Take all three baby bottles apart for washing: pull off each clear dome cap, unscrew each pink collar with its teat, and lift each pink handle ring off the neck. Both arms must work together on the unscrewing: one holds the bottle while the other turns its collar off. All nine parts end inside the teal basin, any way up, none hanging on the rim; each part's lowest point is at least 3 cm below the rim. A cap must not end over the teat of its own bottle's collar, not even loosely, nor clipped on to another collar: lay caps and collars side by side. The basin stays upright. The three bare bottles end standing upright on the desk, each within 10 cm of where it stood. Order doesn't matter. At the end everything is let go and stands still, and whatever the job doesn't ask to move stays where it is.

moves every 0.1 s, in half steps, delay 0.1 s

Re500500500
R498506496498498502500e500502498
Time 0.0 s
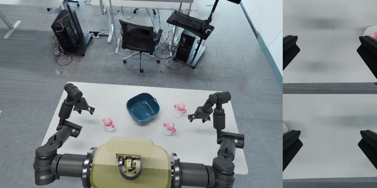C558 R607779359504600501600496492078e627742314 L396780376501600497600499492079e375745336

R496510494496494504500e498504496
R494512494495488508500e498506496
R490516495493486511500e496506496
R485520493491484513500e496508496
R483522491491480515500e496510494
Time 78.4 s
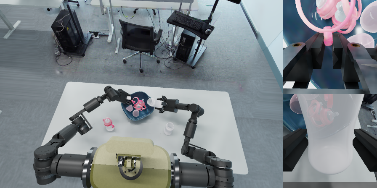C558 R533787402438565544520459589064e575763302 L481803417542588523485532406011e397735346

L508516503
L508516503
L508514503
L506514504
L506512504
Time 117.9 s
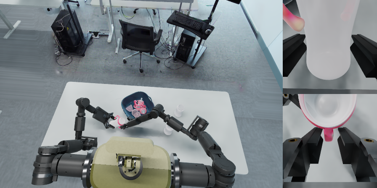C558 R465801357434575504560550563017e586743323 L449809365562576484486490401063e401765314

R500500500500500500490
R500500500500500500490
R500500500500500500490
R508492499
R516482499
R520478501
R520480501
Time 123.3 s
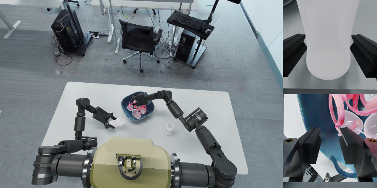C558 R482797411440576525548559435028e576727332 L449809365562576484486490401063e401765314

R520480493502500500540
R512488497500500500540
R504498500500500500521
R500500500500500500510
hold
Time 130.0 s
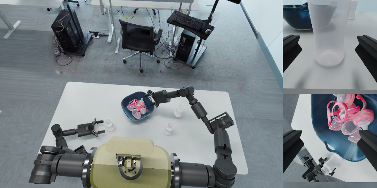C558 R513775404435572525551565444075e612729329 L427808360596515525525499403075e386773288

L490498499
hold
hold
hold
hold
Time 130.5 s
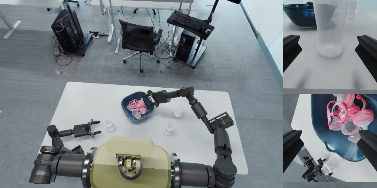C558 R513775404435572525551565444075e612729329 L422807360595516525526499403075e383772287

hold
hold
hold
hold
hold
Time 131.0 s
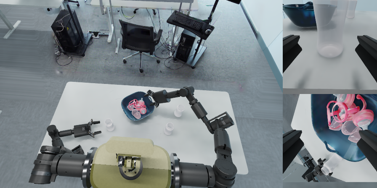C558 R513775404435572525551565444075e612729329 L422807360595516525526499403075e383772287

hold
hold
hold
hold
hold
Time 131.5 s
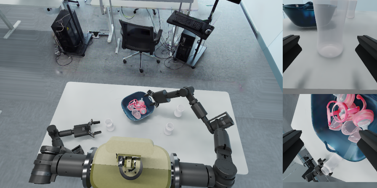C558 R513775404435572525551565444075e612729329 L422807360595516525526499403075e383772287

done
